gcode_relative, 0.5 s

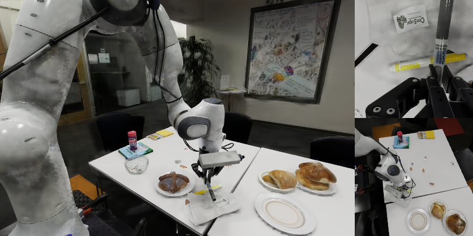R 473 -200 69, 7 6 -100, -68 73 -1, 15. Camera -99 -463 534, 78 55 -29, 57 -82 -3

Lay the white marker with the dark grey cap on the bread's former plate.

G91 G1 X19.5 Y-67.2 Z9.1 A-0.1 B0.6 C0.0 S0.2
